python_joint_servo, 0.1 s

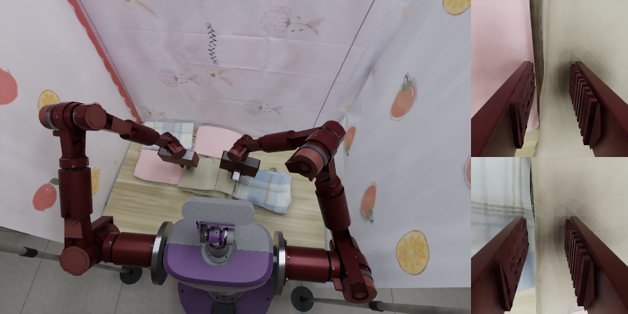R joints -116 -114 142 -101 -7 -38 68, 391 -15 93, -7 13 -99, 15 98 12, 22. L joints 140 -87 -107 -104 -141 20 -35, 432 228 78, 9 -8 -99, -15 -99 6, 22. Camera -89 -45 1228, 45 3 -89, 8 -100 1
right.servo_j([-2.020, -1.986, 2.479, -1.768, -0.117, -0.659, 1.185])
right.gripper.move(0.022)
left.servo_j([2.447, -1.516, -1.872, -1.820, -2.465, 0.343, -0.610])
left.gripper.move(0.022)

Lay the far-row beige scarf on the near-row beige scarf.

right.servo_j([-1.992, -1.921, 2.522, -1.775, -0.162, -0.724, 1.231])
right.gripper.move(0.029)
left.servo_j([2.389, -1.475, -1.905, -1.827, -2.470, 0.417, -0.593])
left.gripper.move(0.029)
